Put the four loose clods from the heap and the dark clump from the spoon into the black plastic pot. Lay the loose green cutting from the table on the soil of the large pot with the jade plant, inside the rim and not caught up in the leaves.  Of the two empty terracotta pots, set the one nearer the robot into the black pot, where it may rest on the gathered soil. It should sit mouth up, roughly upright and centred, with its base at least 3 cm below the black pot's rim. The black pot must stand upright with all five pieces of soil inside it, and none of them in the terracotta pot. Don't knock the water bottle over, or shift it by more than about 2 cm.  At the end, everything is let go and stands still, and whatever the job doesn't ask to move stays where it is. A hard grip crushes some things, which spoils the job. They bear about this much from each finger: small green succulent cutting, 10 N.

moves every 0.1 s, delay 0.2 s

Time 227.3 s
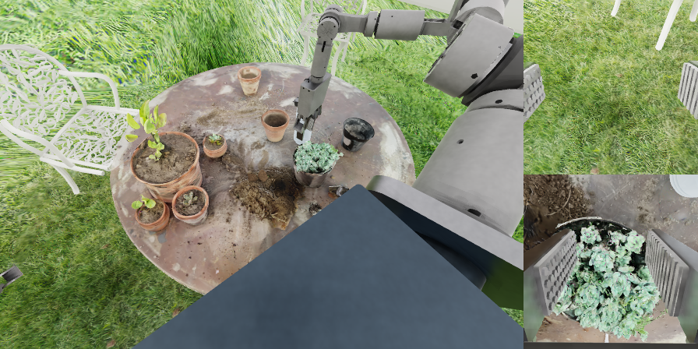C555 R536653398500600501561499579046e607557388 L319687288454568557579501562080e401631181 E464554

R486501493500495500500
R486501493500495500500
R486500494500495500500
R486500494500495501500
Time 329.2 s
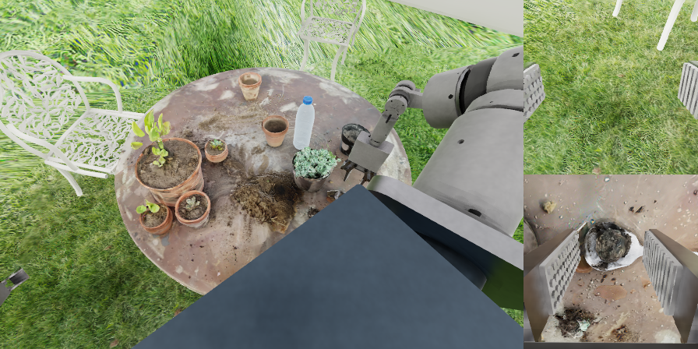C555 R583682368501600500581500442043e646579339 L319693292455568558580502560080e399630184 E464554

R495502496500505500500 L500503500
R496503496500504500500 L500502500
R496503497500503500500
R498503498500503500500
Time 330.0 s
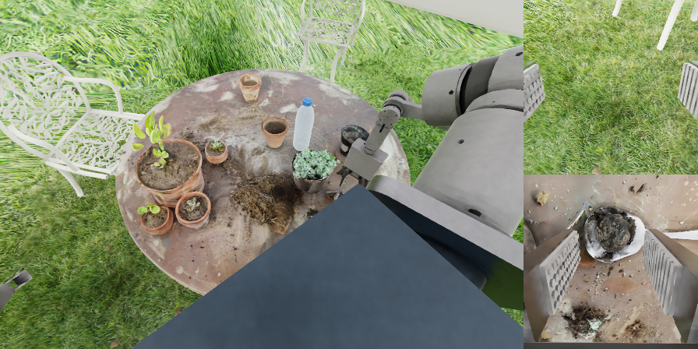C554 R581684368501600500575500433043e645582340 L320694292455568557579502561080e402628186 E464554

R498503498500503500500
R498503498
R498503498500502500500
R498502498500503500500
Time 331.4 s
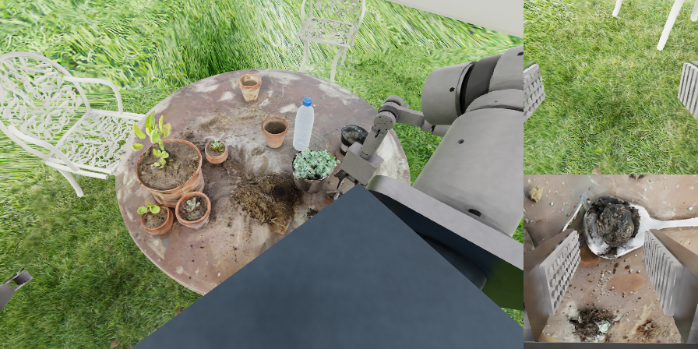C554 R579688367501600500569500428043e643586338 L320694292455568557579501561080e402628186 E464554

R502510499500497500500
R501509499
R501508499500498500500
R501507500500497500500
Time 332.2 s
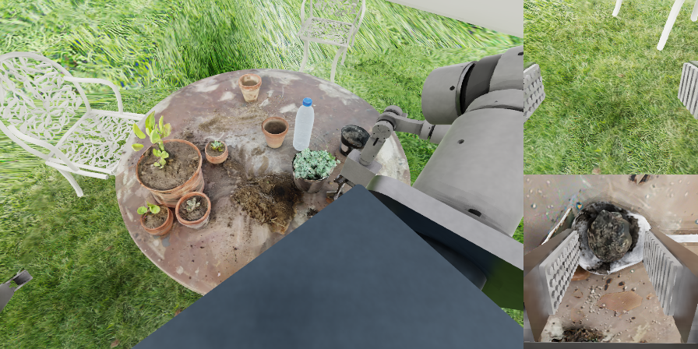C554 R580695366500600500574500432043e642588336 L320694292455568557579501561080e402628186 E464554

R499504500
R499504500
R500504499
R500503500
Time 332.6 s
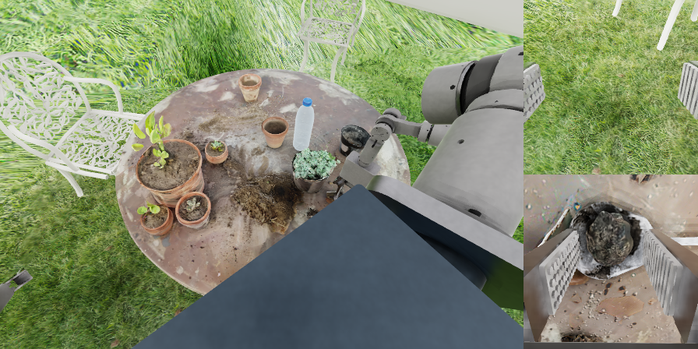C554 R580697366500600500574500432043e642589336 L320694292455568557579501561080e402628186 E464554

R500503500
R500504500
R500504500
R499503500e499498504
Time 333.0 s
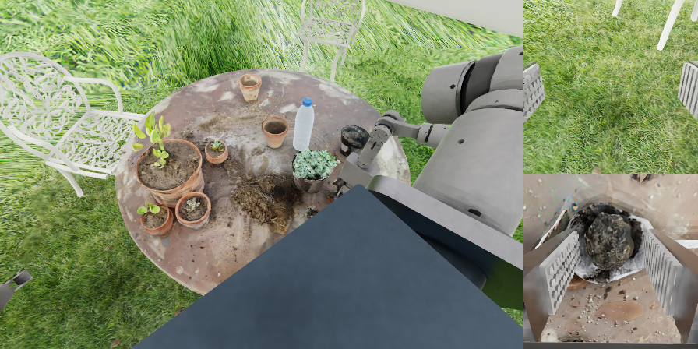C554 R580698366500600500574500432043e641590336 L320694292455568557579501561080e402628186 E464554

R499503500e499498505
R500503500
R500504500
R500503500
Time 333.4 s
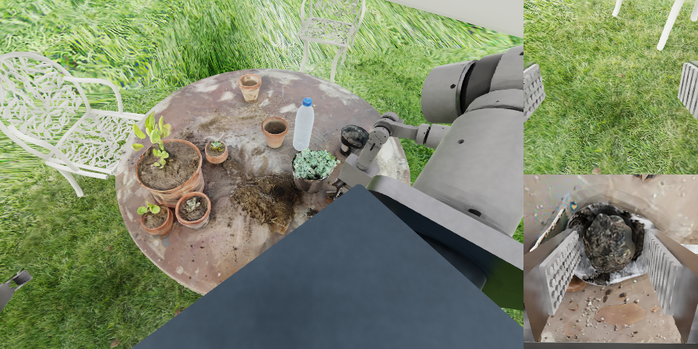C554 R580700366500600500574500433043e641590336 L320694292455568558579501561080e402628186 E464554

R500503500
R500503501
R500502501
R500500500 B500500500
R500500500
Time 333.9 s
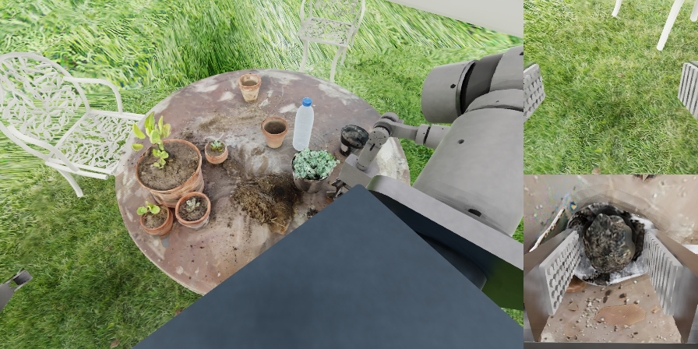C554 R580699366500600500574500433043e641590336 L320694292454568557579501561080e402628186 E464554

R500495500
R499493497
R500494499
R500498501
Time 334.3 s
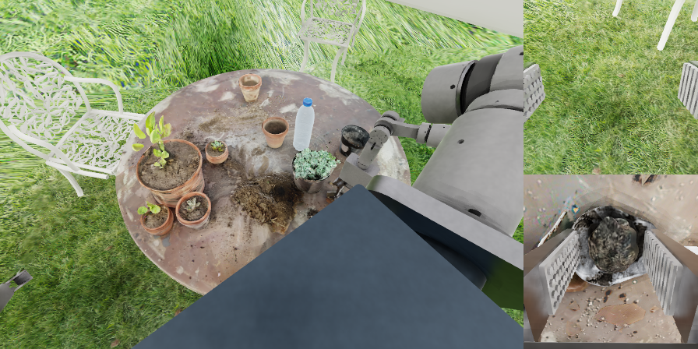C554 R580699366500600500574500433043e641589337 L320694292455568557579501561080e402628186 E464554

hold
hold
R499502499
R499503499
R499502500
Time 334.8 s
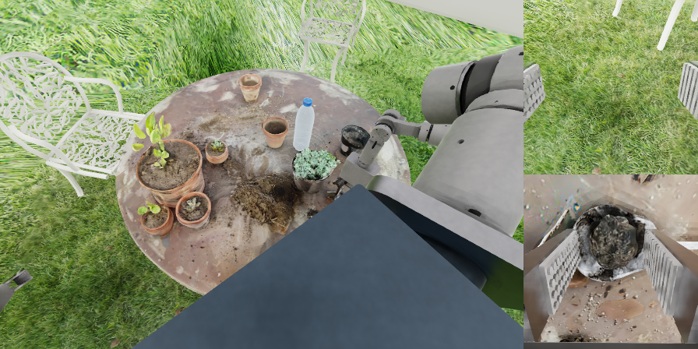C554 R580698366500600500574500433043e642588337 L320694292455568557579501561080e402628186 E464554

R499502500
R499503499
R499502499500499499500
R499501500500499499495
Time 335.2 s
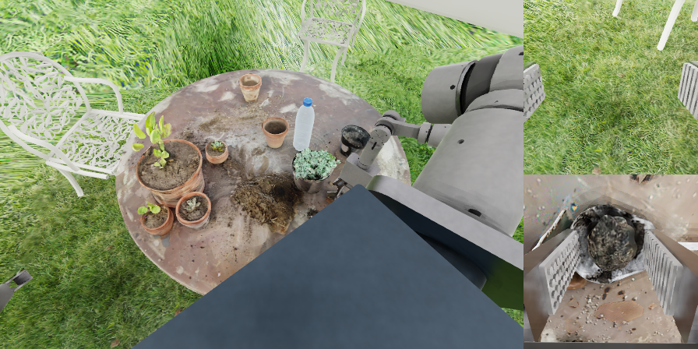C554 R580699366500600500574500433043e642589337 L320694292455568557579501561080e402628186 E464554

R499500501500500500495
R500500500500500500495
R500500500500500500495
R500500500500500500495
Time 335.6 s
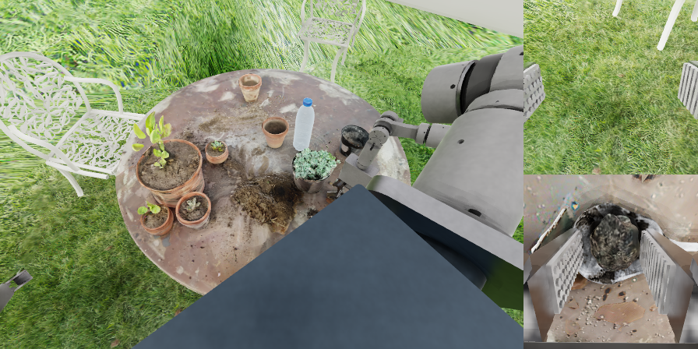C554 R580699366501600500574500433038e641590337 L320694292455568557579501561080e402628186 E464554

R500500500500500500495
R499500500500500500495
R500500500500500500495
R500500500500500500495
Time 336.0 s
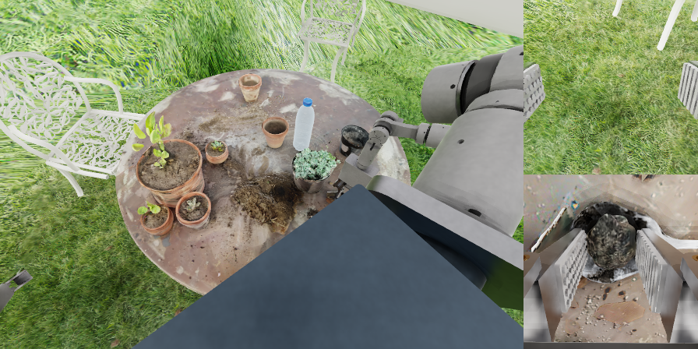C554 R580699366501600500574500433033e641590337 L320694292455568557579501561080e402628186 E464554

R500500500500500500495
R500500500500500500495
R500500501500500500495
R499500500500500500508
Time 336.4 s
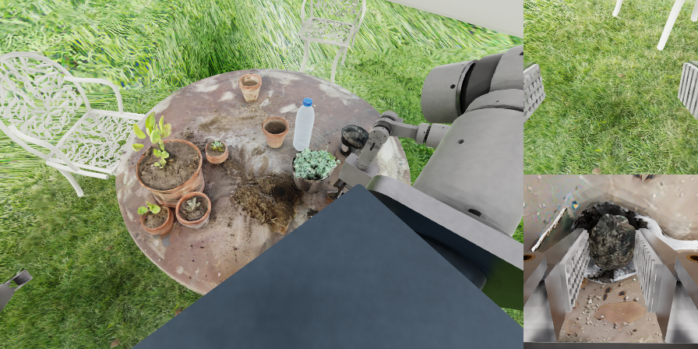C554 R580699366501600501574500433030e641590337 L320694292455568557579501561080e402628186 E464554

hold
hold
R500500500500500500514
R500500500500500500513
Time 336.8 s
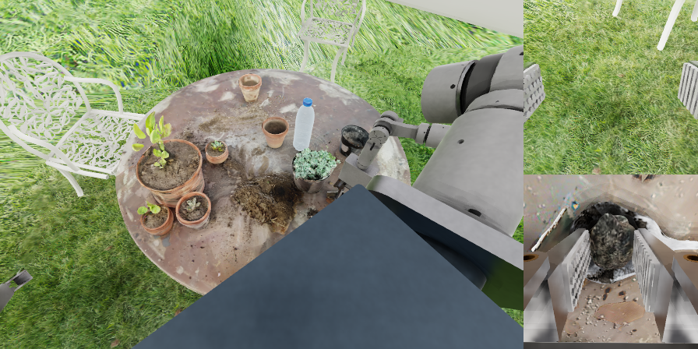C554 R580699366501600501574500433029e641590337 L320694292455568557579501561080e402628186 E464554

R500500500500500500510
hold
hold
hold
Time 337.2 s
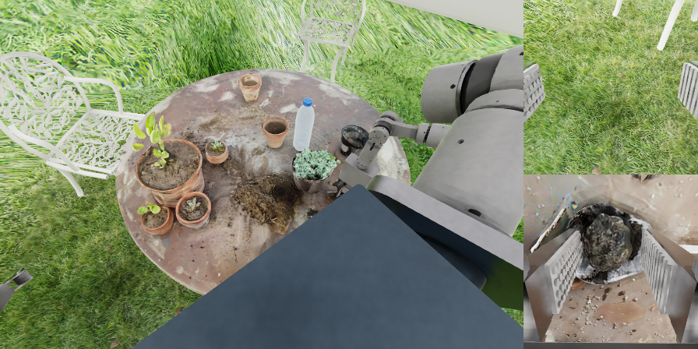C554 R580699366501600500574500433040e641589337 L320694292455568557579501561080e402628186 E464554

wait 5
R500496500
R500492500
R500495500
hold
hold
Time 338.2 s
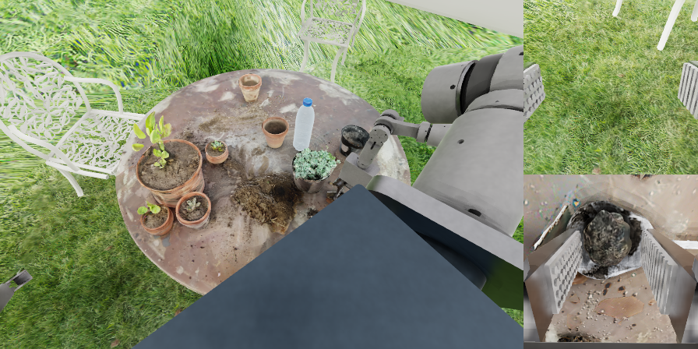C554 R580697366501600500574500433040e641589337 L320694292455568557579501561080e402628186 E464554

hold
R500502501
R499503501
R499503501
R499503500
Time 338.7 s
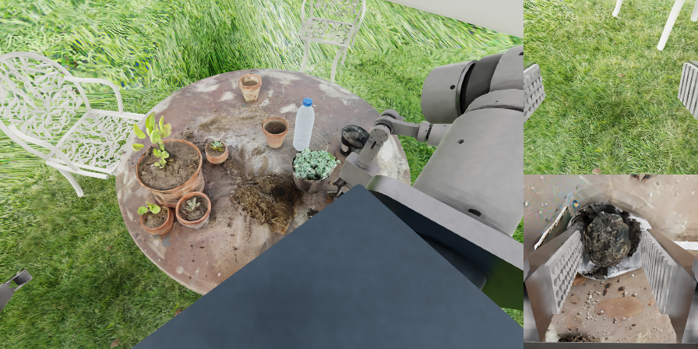C554 R580698366501600500574499433040e641589337 L320694292455568557579501561080e402628186 E464554

R499504501
R499503500
hold
hold
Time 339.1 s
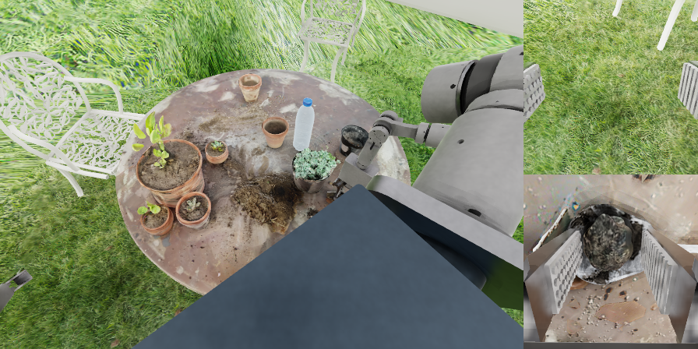C554 R580699366501600500574499433040e641590337 L320694292455568557579501561080e402628186 E464554

hold
hold
R500501500
R500502500
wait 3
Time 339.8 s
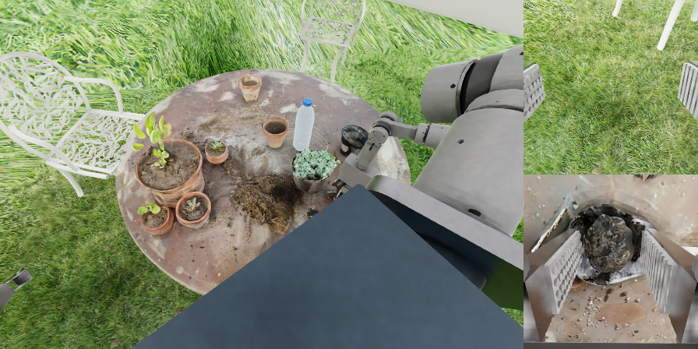C554 R580699366501600500574499433040e641590337 L320694292454568557579501561080e402628186 E464554

hold
hold
R500501500
hold
hold
hold
hold
R500501500
R500502500
hold
hold
hold
hold
R500501500
R500502500
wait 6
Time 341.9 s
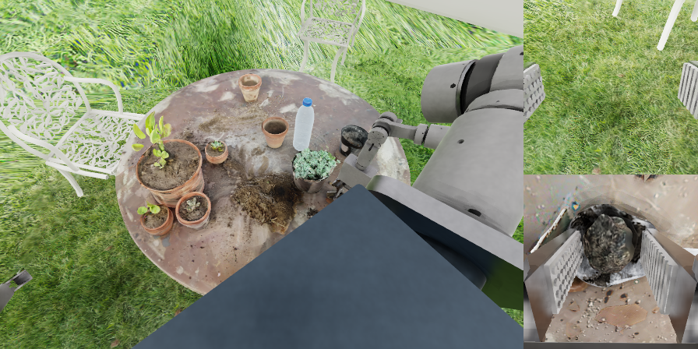C554 R580700366501600500574500433040e640590337 L320694292454568557579501561080e402628186 E464554

R499502501
R499502501
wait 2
R499502501
R499502501
R499502500
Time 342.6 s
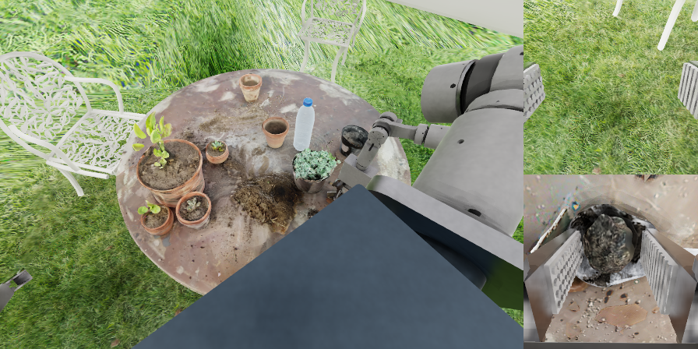C554 R580700366501600500574499433040e640590337 L320694292454568557579501561080e402628186 E464554

R499502501
R498502501
R498501501 B500500495
R495507501e496504500 B500500495
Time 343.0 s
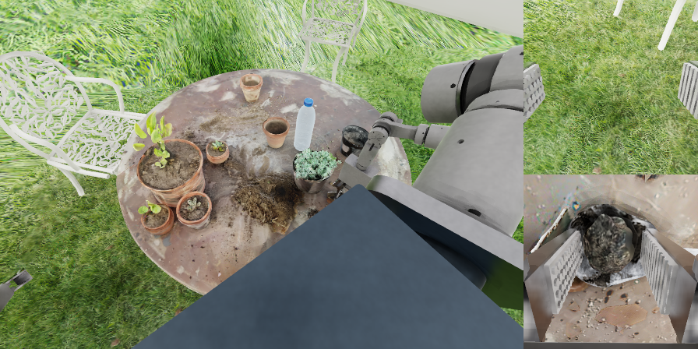C554 R580699366502600500574499433040e641590337 L320694292454568557579501561080e402628186 E464554

R497502501e498501501
R492509497e496506498
R497503498
R493506495e498504497
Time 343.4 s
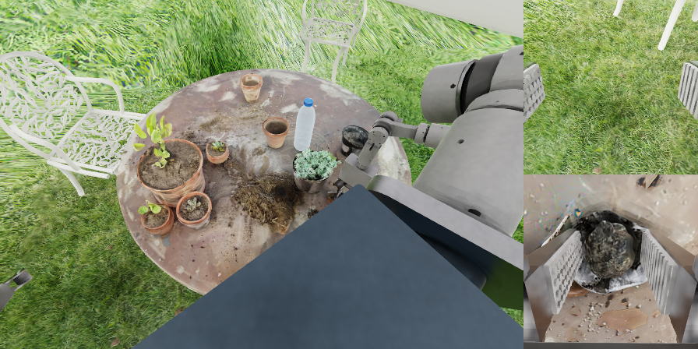C554 R581699367502600501574499433040e641590337 L320694292455568558579501561080e402628186 E464554

R497502498
R493506494e498504498
R496501498
R494505493e498504498
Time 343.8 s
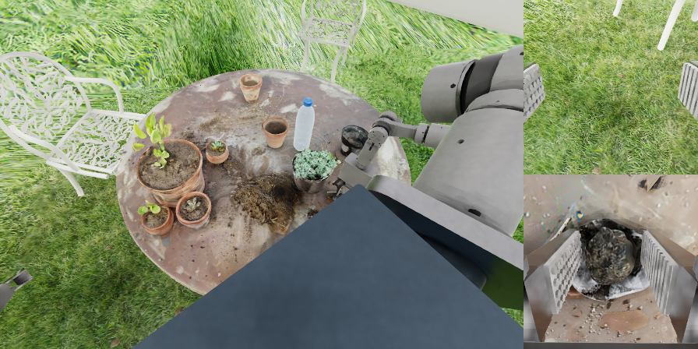C554 R581700368502600501574500433040e641590337 L320694292455568557579501561080e402628186 E464554

R497502498
R495506492e498504497
R497502496
R495506491e498504496
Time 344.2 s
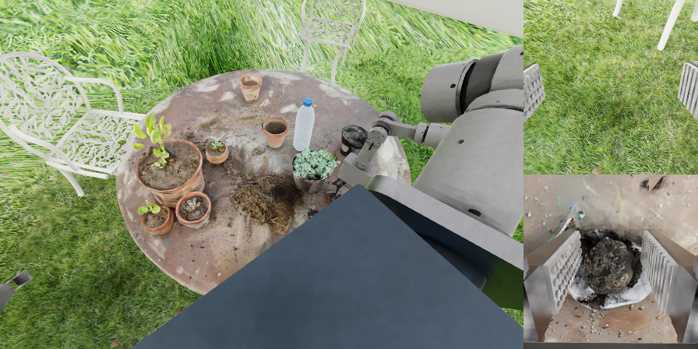C554 R580699368502600502575500433040e640590337 L320694292454568557579501561080e402628186 E464554

R498503496
R498504494
R499502497
hold
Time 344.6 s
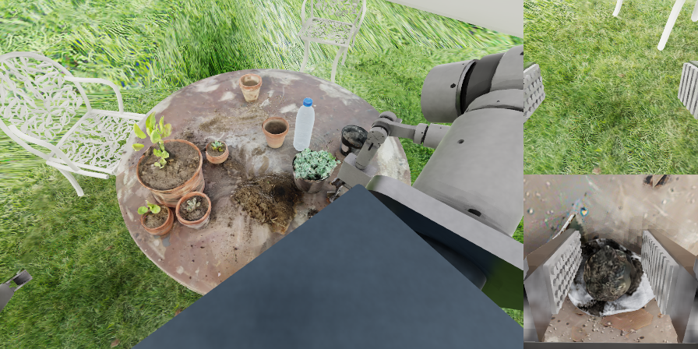C554 R579700367501600501574500433041e640590337 L320694292454568557579501561080e402628186 E464554

hold
hold
hold
R500494500
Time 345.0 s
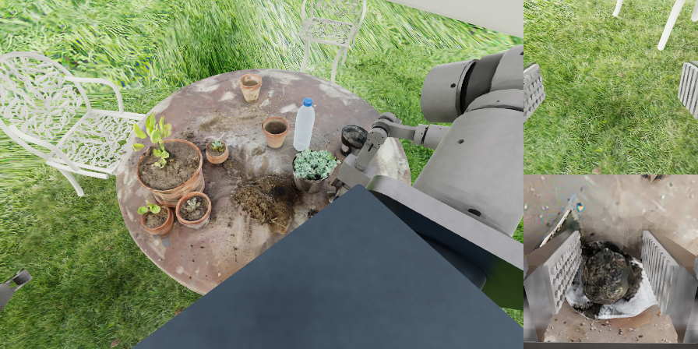C554 R579701367501600501574500433041e640590337 L320694292454568557579501561080e402628186 E464554

R500488500
R500486500
R501486501
R501491501
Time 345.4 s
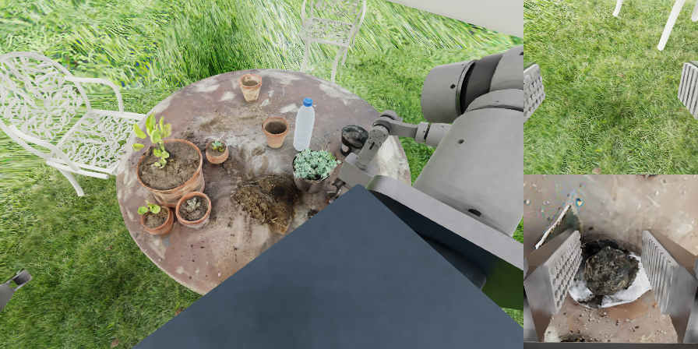C554 R579698366501600500574500433041e641589338 L320694292454568557579501561080e402628186 E464554

R500497501
hold
hold
hold
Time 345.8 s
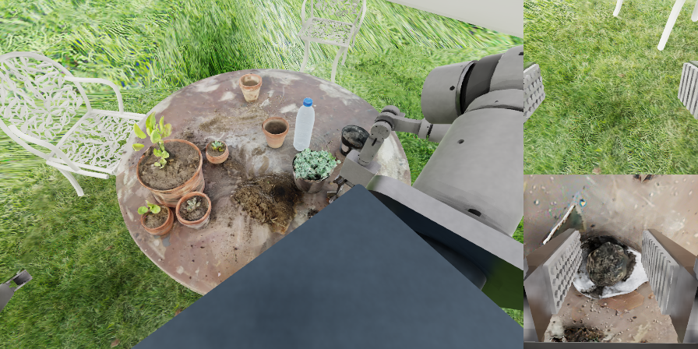C554 R580695366501600500574500433041e642587338 L320694292454568557579501561080e402628186 E464554

R498501498500503500500
R495502496500505500500
R493502495500505500500
R493502496500505501500
R494502497500505501500
R497501498
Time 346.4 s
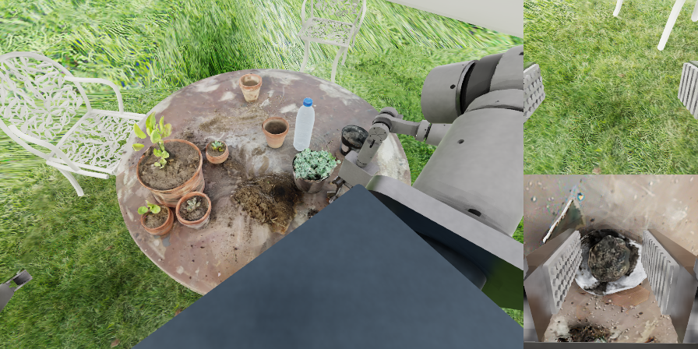C554 R578695365501600500570500428041e641590337 L320694292454568557579501561080e402628186 E464554

R497502498500502500500
R497503498500502500500
R497503498500502500500
R497503498500503500500
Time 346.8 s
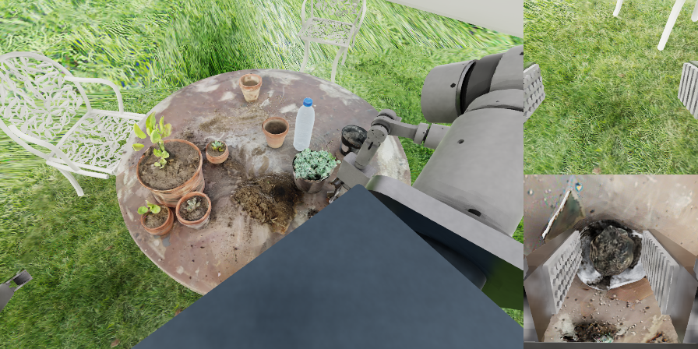C554 R576696364500600501566500425041e640592335 L320694292454568557579501561080e402628186 E464554

R497503499
R497503499500502500500e498500503
R497503498500502500500e499500503
R498502499500502500500
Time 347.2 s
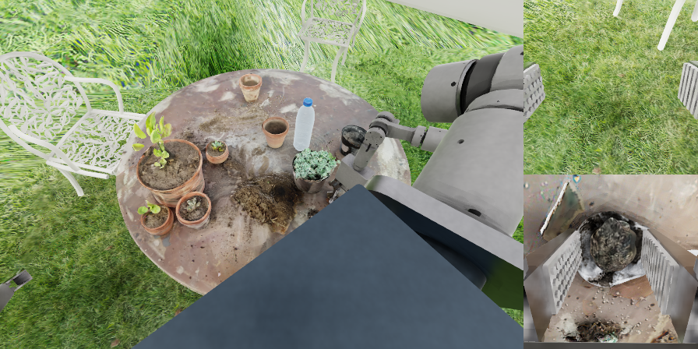C554 R575697363501600500563500422041e639593334 L320694292454568557579501561080e402628186 E464554

R499502499
R500503500
R500504500
R500504500
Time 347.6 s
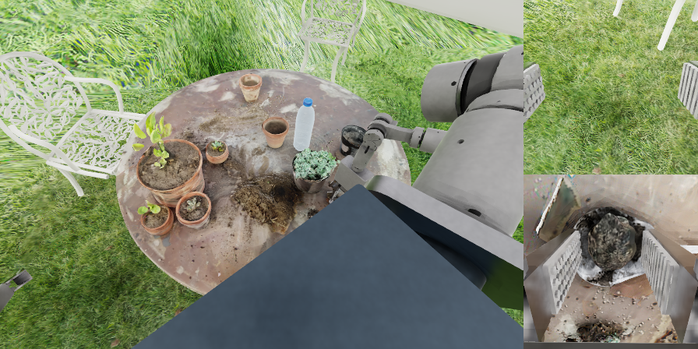C554 R575698363501600500562500421041e639594335 L320694292454568557579501561080e402628186 E464554

R499504500
R500502500
hold
hold
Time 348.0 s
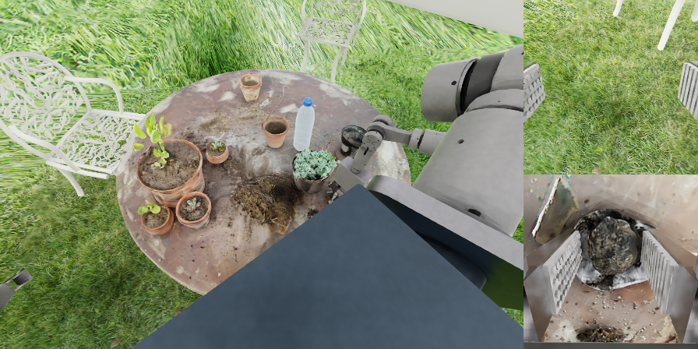C554 R575700363501600501561500421041e638594334 L320694292454568557579501561080e402628186 E464554

hold
R499500501500499500495
R499500500500499500495
R500500500500500500495
R500500500500500500495
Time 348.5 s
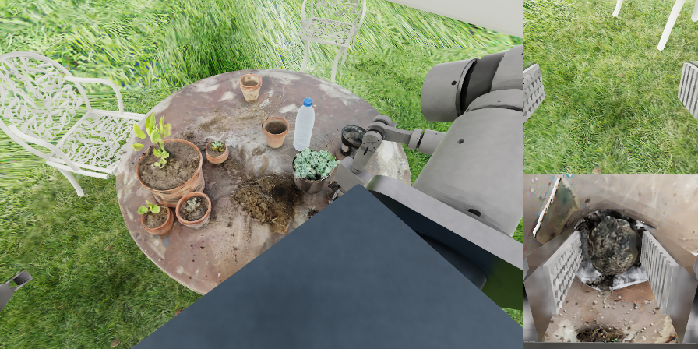C554 R575700363501600501562500421039e638594334 L320694292454568557579501561080e402628186 E464554

R500500500500500500495
R500500500500500500495
R500500500500500500495
R500500500499500500495
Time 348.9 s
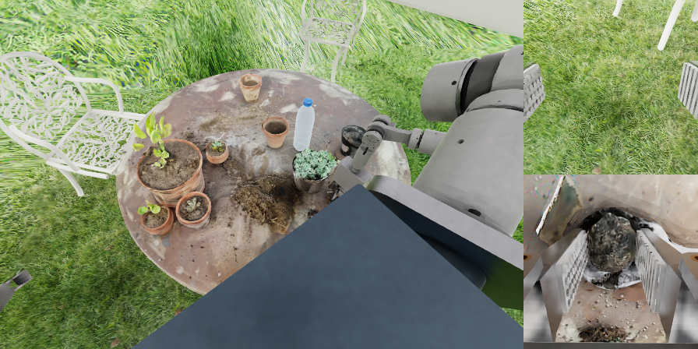C554 R574700363500600501562500421032e638594335 L320694292454568557579501561080e402628186 E464554

R500500500500500500495
R500500501500500500508
hold
hold
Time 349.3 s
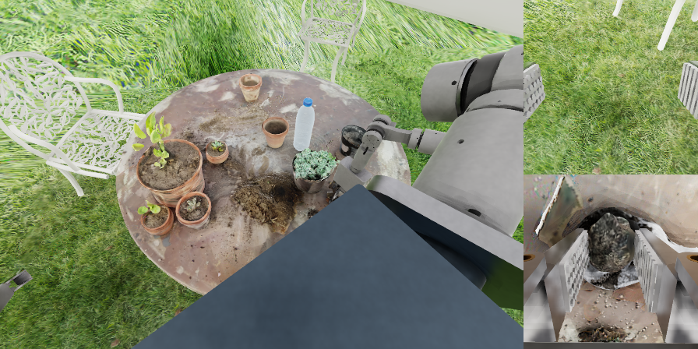C554 R575700363500600501562500422030e638594335 L320694292454568557579501561080e402628186 E464554

hold
R500495500500500500514
R500488500500500500513
R500492500500500500510
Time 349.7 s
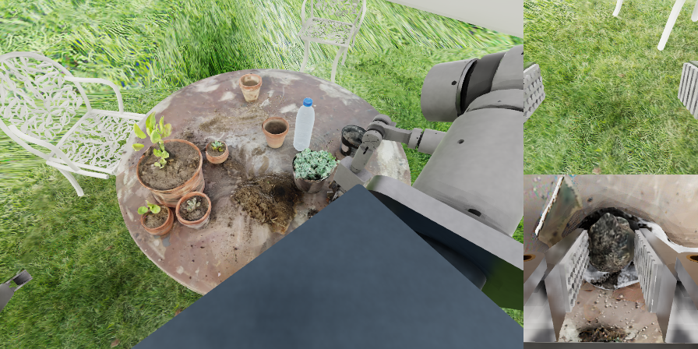C554 R575699363500600500562500421031e638594335 L320694292454568557579501561080e402628186 E464554

R500498501
hold
hold
R500501500
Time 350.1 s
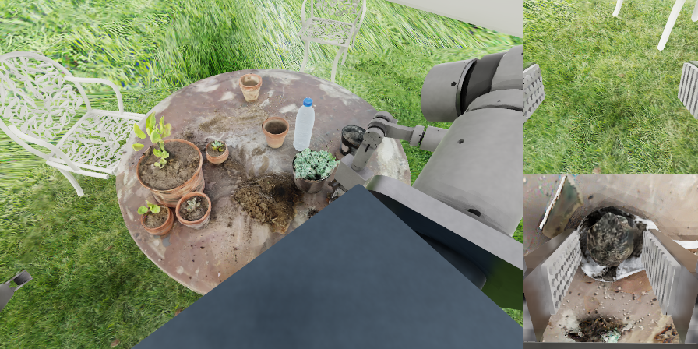C554 R575697363500600500562500422042e639593335 L320694292454568557579501561080e402628186 E464554

R500503500
R500504500
R500504500
R499504500
R499504500
R500504500
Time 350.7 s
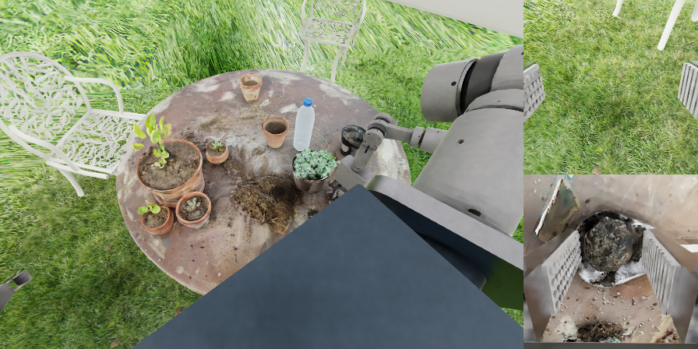C554 R575699363501600500561500421042e639594335 L320694292454568557579501561080e402628186 E464554

R500503500
hold
hold
hold
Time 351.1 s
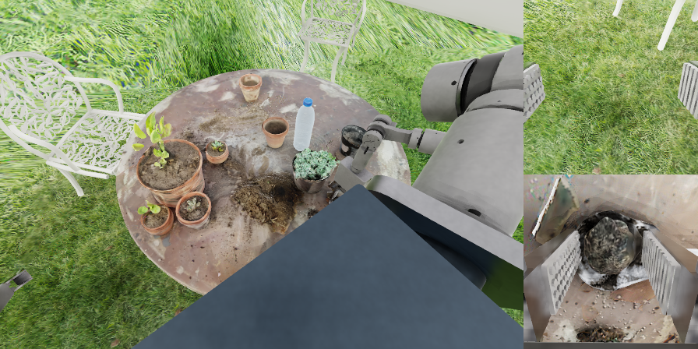C554 R575700363501600500561500421042e638594335 L320694292454568557579501561080e402628186 E464554

hold
R500501500500499500495
R500501500500499500495
R499500500500500500495
R500500499500500500495
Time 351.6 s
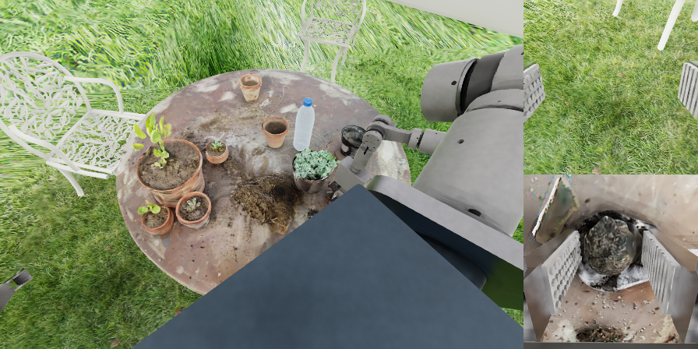C554 R575700363500600500562500422040e638594335 L320694292454568557579501561080e402628186 E464554

R500500500500500500495
R500500500500500500495
R500500500500500500495
R500500500500500500495
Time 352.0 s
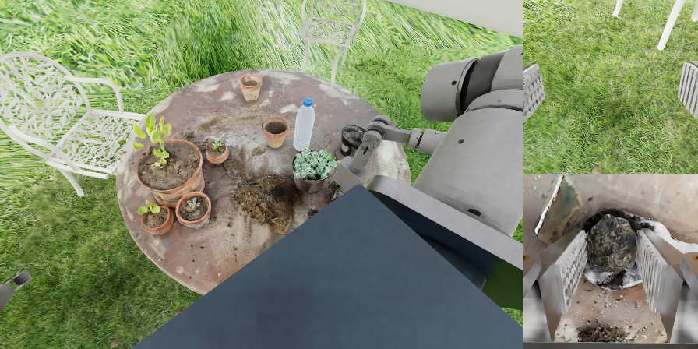C554 R574700363500600500562500422033e638594335 L320694292454568557579501561080e402628186 E464554

R499500500500500500495
R500500500500500500509
hold
hold
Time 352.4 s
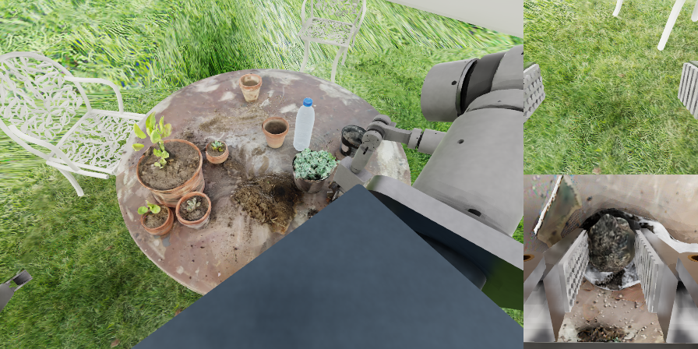C554 R575700363500600500562500422031e638594335 L320694292454568557579501561080e402628186 E464554

hold
R500497500
R500493500
R500495500
hold
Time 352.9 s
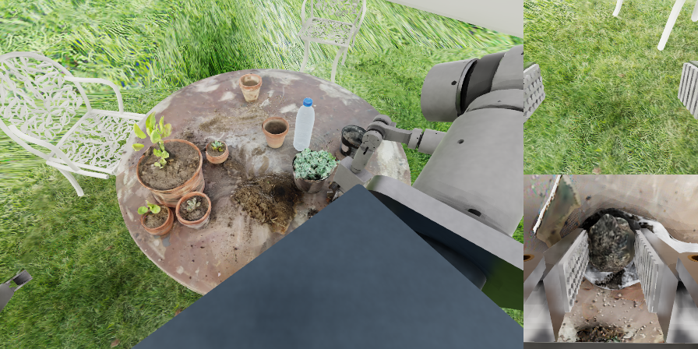C554 R575699362500600500562500422031e638594335 L320694292454568557579501561080e402628186 E464554

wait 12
R500499501
R500497501
R500498500
hold
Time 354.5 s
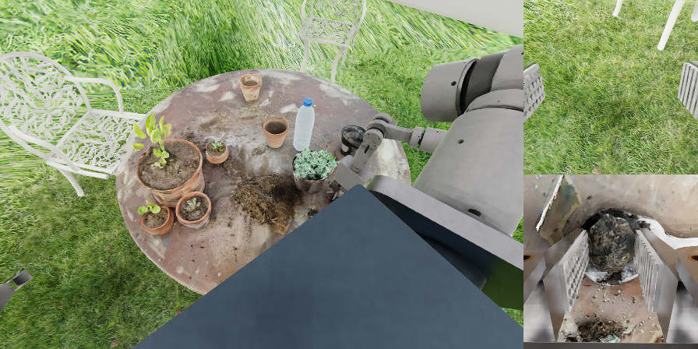C554 R575698363500600500562500422031e639593335 L320694292454568557579501561080e402628186 E464554

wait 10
R502494502
R504489504
R505487504
R505487504
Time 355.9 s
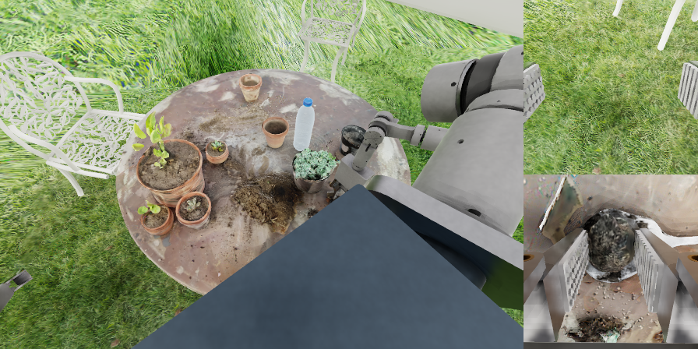C554 R575695363500600500562500422031e640592336 L320694292454568557579501561080e402628186 E464554

R505489504
R506493507
R508495510
R508495511500499500500
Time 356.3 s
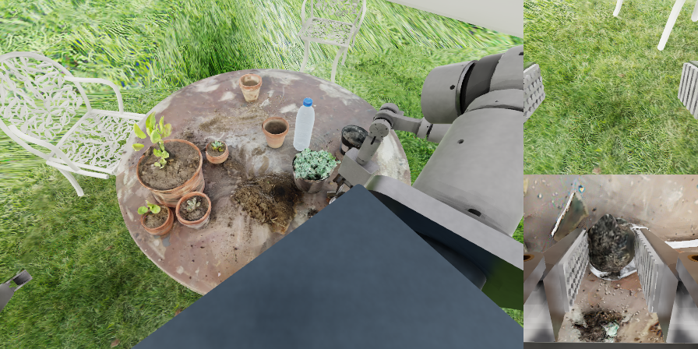C554 R577691364500600500562500422031e642588338 L320694292454568557579501561080e402628186 E464554

R508495511
R508496512
R509496512501499500500
R508495511
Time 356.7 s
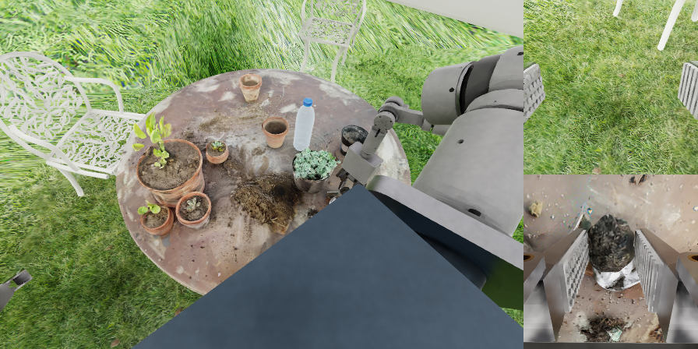C554 R580689369500600500563500422031e643584340 L320694292454568557579501561080e402628186 E464554

R508495511
R508496512500499499500
R508496512
R508496512
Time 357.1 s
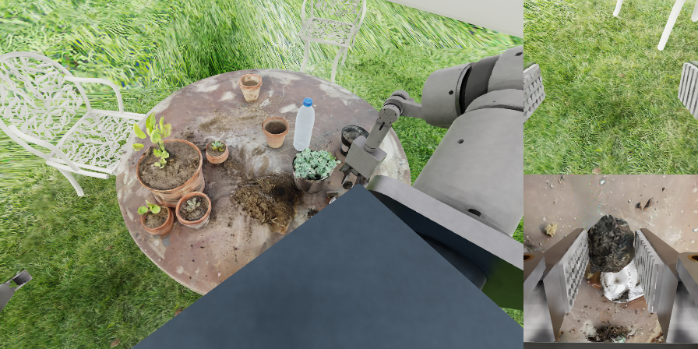C554 R583687374500600500563500423031e645581342 L320694292454568557579501561080e402628186 E464554

R508496511500499500500
R508495511
R508495512
R507496512
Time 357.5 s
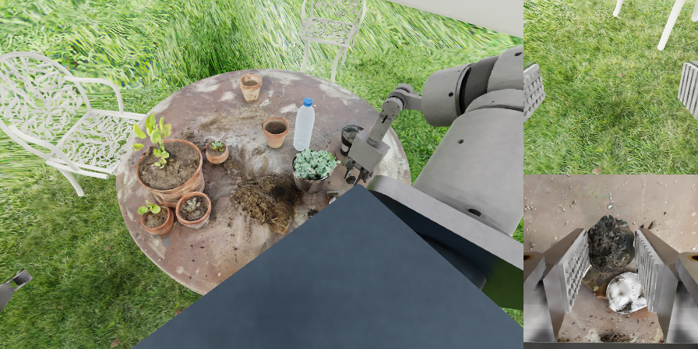C554 R586685378500600500564500423031e645578344 L320694292454568557579501561080e402628186 E464554

R507496512500499500500
R507496513
R507496513
R506496512
